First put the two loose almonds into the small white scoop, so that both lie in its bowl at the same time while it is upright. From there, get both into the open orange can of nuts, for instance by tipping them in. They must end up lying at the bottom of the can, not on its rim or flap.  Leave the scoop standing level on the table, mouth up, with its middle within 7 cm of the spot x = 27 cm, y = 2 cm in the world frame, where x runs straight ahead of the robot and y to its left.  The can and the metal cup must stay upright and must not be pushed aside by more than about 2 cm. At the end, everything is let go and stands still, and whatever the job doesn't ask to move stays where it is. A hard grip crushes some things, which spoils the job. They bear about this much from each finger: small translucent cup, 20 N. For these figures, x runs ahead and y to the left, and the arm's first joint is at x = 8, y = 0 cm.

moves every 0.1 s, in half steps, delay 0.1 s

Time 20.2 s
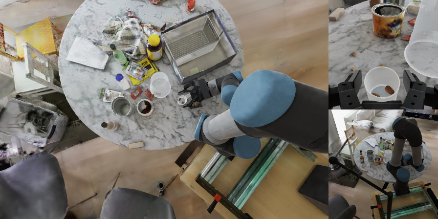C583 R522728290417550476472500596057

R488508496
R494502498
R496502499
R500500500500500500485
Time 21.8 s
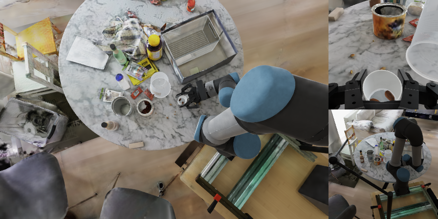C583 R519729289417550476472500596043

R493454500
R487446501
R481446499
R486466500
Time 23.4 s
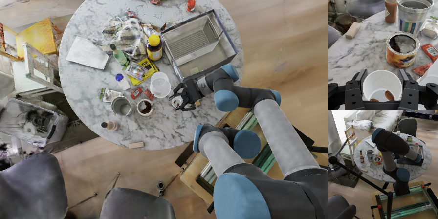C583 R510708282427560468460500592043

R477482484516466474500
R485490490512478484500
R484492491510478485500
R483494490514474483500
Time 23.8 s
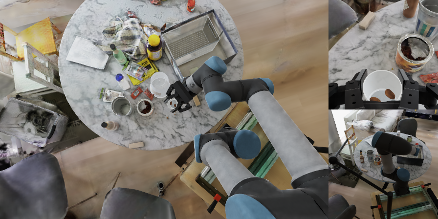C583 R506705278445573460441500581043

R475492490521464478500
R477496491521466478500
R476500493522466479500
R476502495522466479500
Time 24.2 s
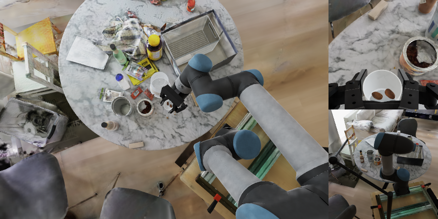C583 R502704276463584460426500568043

R475502497524464483500
R476504500524466483500
R476508500525466486500
R474510501528466485500
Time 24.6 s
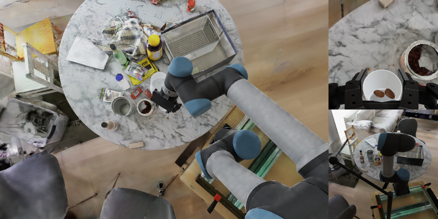C583 R498705276481593468413500550043

R475510504528464488500
R474510506528464488500
R474512509529464491500
R471514509529466491500
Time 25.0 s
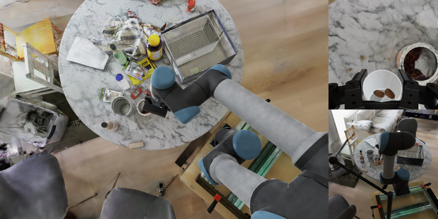C583 R494707277495598482404500530043

R472516512529466494500
R472516512528466495500
R472516515528464498500
R473518513528466498500
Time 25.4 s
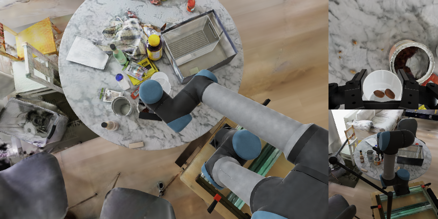C583 R489709279500600500400500508043

R484514508520478500500
R484514508519478501500
R482514512519476501500
R483514510519476501500
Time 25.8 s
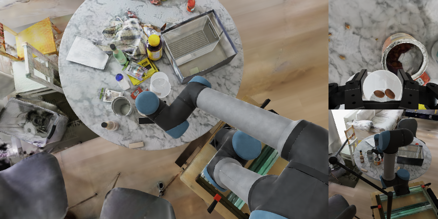C583 R485711281498599515400499492043

R486512510516480502500
R487512511516482502500
R485514511516480502500
R490512507512484501500
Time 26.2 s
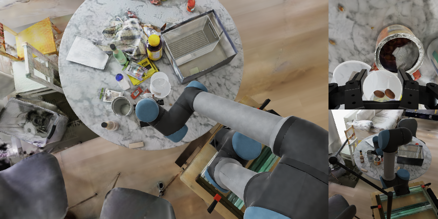C583 R482713284494596526402500479043

R491510506509488501500
R490510507509490501500
R490510507509490501500
R491510506506490502500
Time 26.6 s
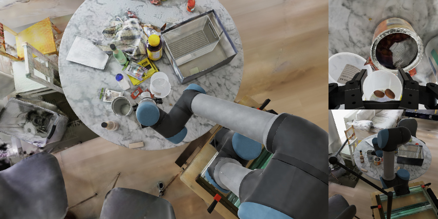C583 R480714286490594531404500471043

R492510504504492501500
R492510504504492501500
R494508505504494501500
R496506502
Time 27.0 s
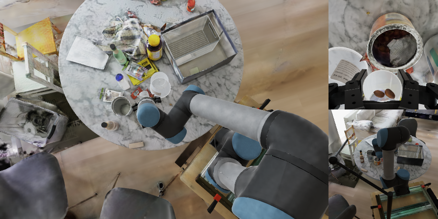C583 R478715287488593534406500467043

R498506499509498501500
R498508496515498503500
R496508495518500506500
R496508495515500506500
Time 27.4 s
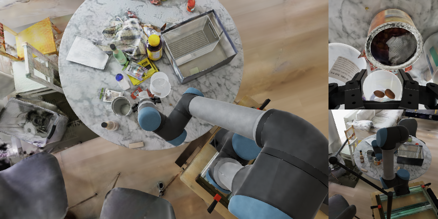C583 R477716287485590540406500465043

R499508494514500505500
R499508494514500505500
R499508494512500504500
R498506496512500504500
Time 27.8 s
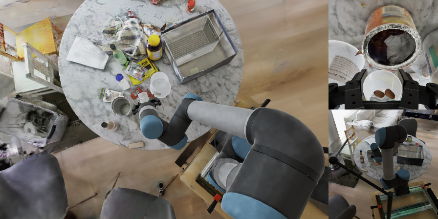C583 R477716287482586548406500465043

R498506496515500503500
R499506494520500507500
R499504494523500506500
R501502496521498508500
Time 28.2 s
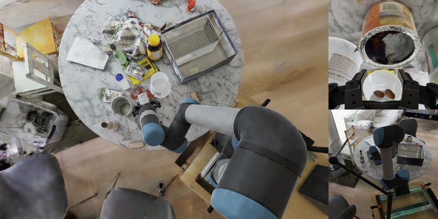C583 R476717287479580556406500466043

R502502497520500507500
R503502495520500507500
R502502497521500505500
R502502497521498505500
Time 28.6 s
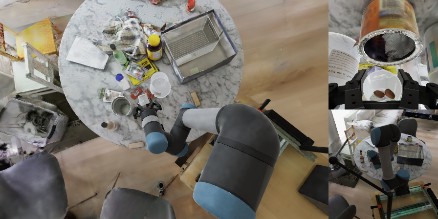C583 R476716286475569568406500466043

R502502497520500507500
R501502496520500507500
R501502496521500508500
R501502496523498506500
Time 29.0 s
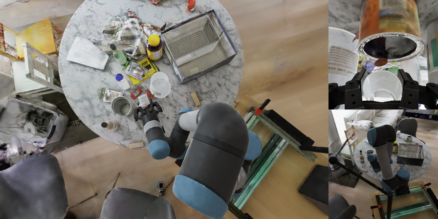C583 R476716286472558576406500466043

R502502497514500505500
hold
hold
hold
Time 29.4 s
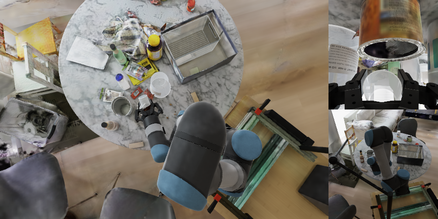C583 R476716286471551581406500466043

hold
R497502500485500494500
R497504500469500488500
R499502502457500484500
R500502503457500484500
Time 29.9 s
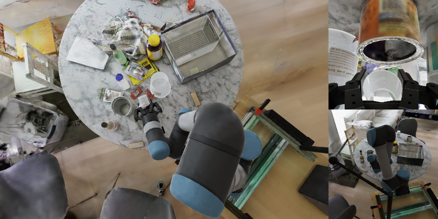C583 R476717286473562574406501465043

R502500504459500485500
R501498506458500487500
R505494506458500487500
R507488510458502487500
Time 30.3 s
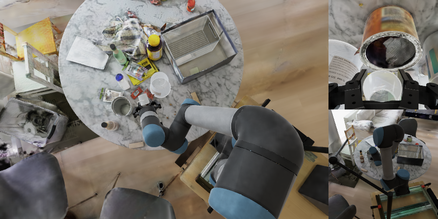C583 R477718286481582553406501465043

R515486503465502487500
R521486498468504490500
R527490490474506491500
R527490487477508494500
